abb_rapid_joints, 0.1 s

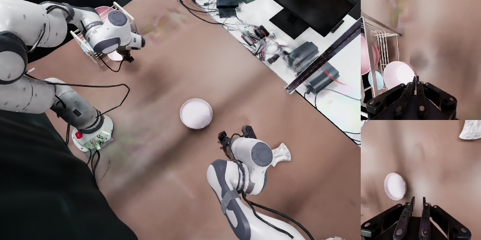R joints 50 22 2 -114 12 152 56, 405 21 148, 7 30 -95, -25 -92 -31, 26. L joints 10 -19 12 -161 33 143 -9, 335 704 146, -2 27 -96, 7 -96 -27, 4. Camera 139 4 1053, 21 24 -95, 76 -64 0
T_ROB_R: MoveAbsJ [50.0,21.7,1.8,-114.4,11.9,152.0,55.6], vmax, fine, tool0;
T_ROB_R: g_MoveTo 26.4;
T_ROB_L: MoveAbsJ [9.8,-18.8,12.0,-161.2,32.8,143.1,-8.9], vmax, fine, tool0;
T_ROB_L: g_MoveTo 4.4;

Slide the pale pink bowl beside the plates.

T_ROB_R: MoveAbsJ [50.1,21.7,1.7,-114.3,11.7,151.7,55.7], vmax, fine, tool0;
T_ROB_R: g_MoveTo 26.3;
T_ROB_L: MoveAbsJ [9.5,-18.5,11.7,-161.1,32.6,143.1,-9.4], vmax, fine, tool0;
T_ROB_L: g_MoveTo 0.0;
